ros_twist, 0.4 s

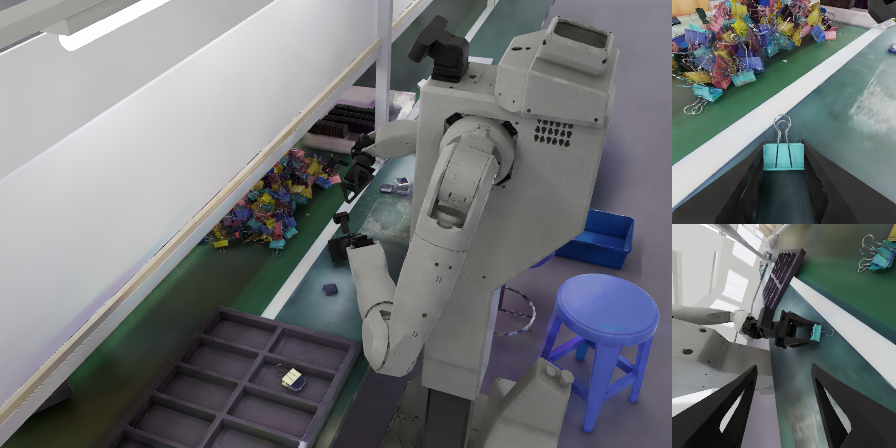R 422 -282 129, -14 94 -31, 51 -20 -84, 64. L 429 -162 13, 61 -59 -52, -70 -72 -1, 42. Camera -234 1477 1304, 31 -76 -56, -93 -38 0

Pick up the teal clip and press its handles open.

right_twist: {linear: {x: -0.005, y: 0.003, z: -0.004}, angular: {x: -0.01, y: 0.00, z: 0.00}}
right_gripper: {position: 0.064}
left_twist: {linear: {x: -0.015, y: -0.014, z: 0.089}, angular: {x: 0.06, y: -0.06, z: -0.11}}
left_gripper: {position: 0.000}
